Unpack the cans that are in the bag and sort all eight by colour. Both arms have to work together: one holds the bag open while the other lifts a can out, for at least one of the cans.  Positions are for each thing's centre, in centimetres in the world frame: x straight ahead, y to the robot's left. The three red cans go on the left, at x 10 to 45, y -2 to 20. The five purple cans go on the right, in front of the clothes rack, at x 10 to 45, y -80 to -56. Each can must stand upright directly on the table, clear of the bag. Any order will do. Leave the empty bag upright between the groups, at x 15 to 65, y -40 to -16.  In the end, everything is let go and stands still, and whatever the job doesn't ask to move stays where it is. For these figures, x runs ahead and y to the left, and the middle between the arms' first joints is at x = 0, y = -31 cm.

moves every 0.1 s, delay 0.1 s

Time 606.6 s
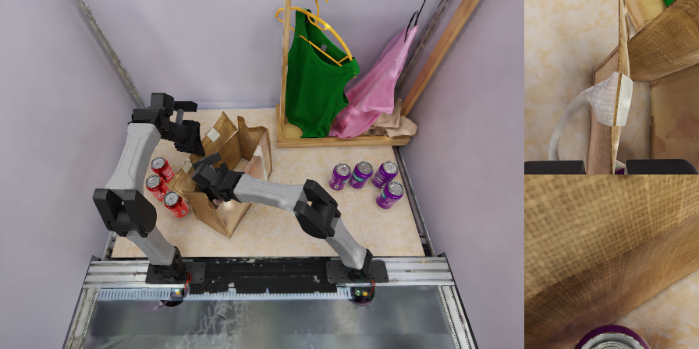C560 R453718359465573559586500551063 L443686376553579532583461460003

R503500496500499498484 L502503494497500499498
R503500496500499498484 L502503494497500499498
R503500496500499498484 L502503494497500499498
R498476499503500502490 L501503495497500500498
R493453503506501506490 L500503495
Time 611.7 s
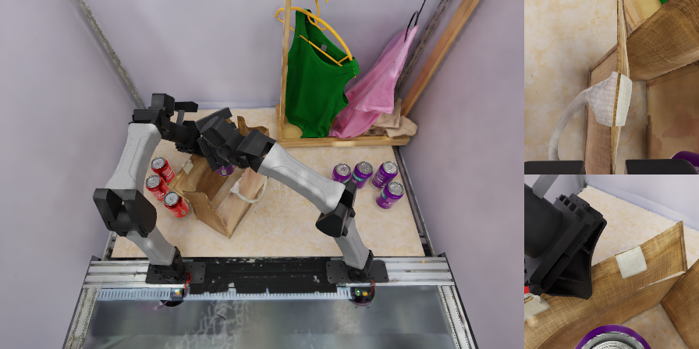C560 R465670363456564563583501556062 L444686376554578531582459459003

R540431508506500510490 L498503497
R551416512508502513490 L498503497
R563423507507505511490 L498503497
R569436500505505507490 L498503497
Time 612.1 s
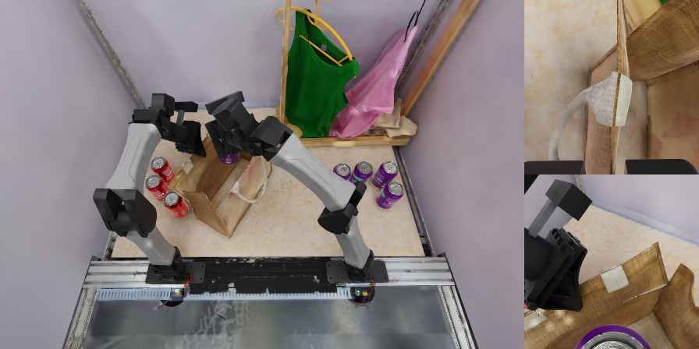C560 R472656368452559566584507554062 L444686376554578531582459459003

R580462493501507501490 L498503497
R586482491497509496490 L498503497
R591505491493512492490 L498503497
R592520491491515490490 L498503497
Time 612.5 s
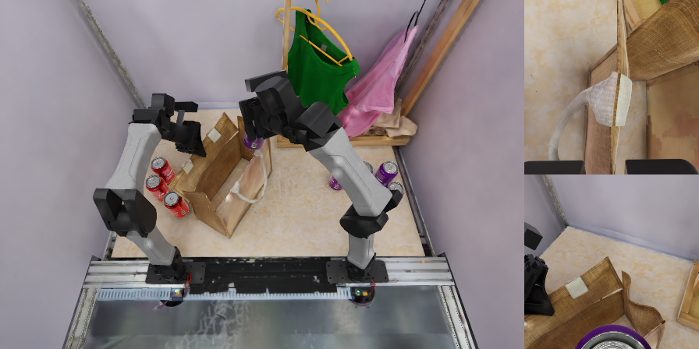C560 R496642368457555572589510545062 L444686376554578530582459459003

R589534491490516490490 L498503497
R586539489490517491490 L498503497
R583541489492518493490 L498503497
R580540490495519495490 L498503497
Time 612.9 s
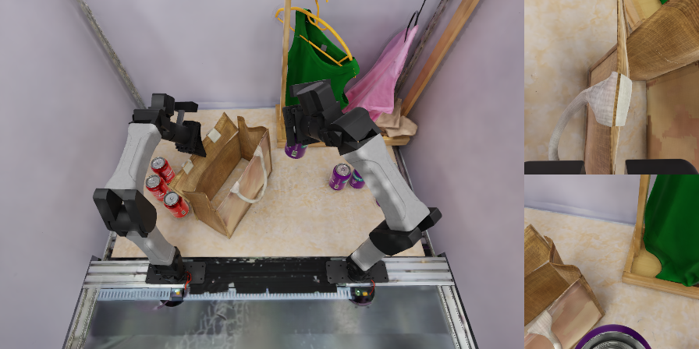C560 R525652366478567571597505525062 L444686376554578530582459459003

R577540492498521497490 L498503497
R573539496501522498490 L498503497
R571540499504523499490 L498503497
R570542502505524499490 L498503497
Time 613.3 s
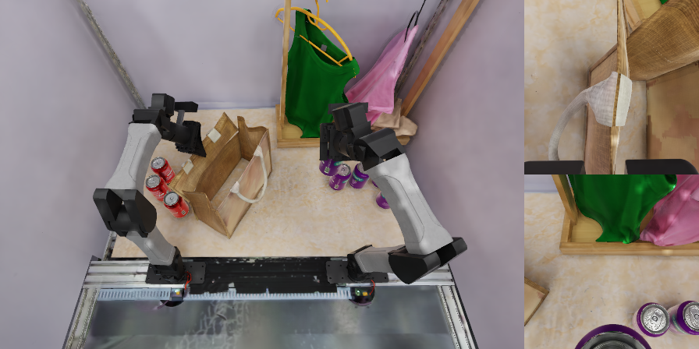C560 R552667360499574567600501500062 L444686376554578530582459459003

R570546502507525499490 L498503497
R569548503508525498490 L498503497
R562549502508523498490 L498503497
R555547502507520497490 L498503497
